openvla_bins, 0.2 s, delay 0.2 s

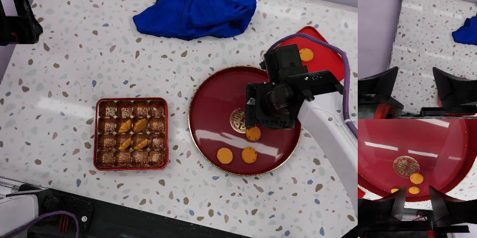R 206 12 691, -2 10 99, 100 6 1, 57. L -341 -193 567, 0 -53 85, 100 1 0, 89. Camera 735, 1 -21 -98

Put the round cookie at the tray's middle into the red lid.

127 129 132 129 127 128 167 128 128 128 128 128 128 255
